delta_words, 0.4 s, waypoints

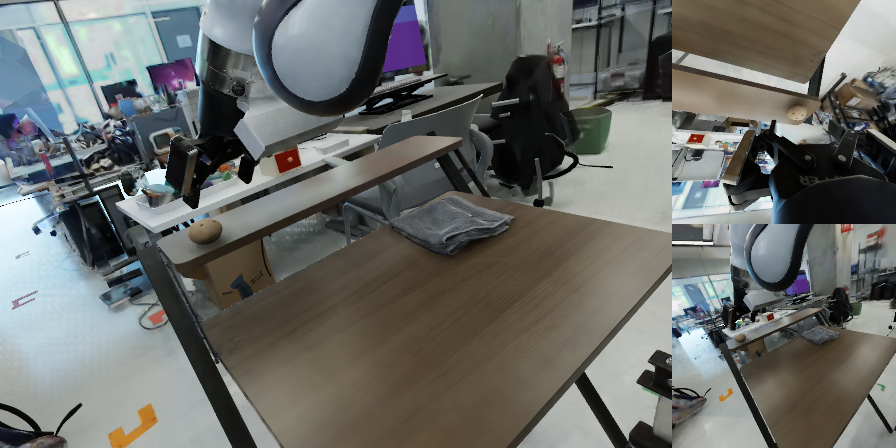R -194 146 510, -49 81 32, -58 -2 -81, 89. Camera 357, -8 40 91, 98 20 0

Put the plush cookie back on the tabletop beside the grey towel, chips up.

R left 55 down 62 away 36 tipaway 1 ccw 1 tipright 1 close 1
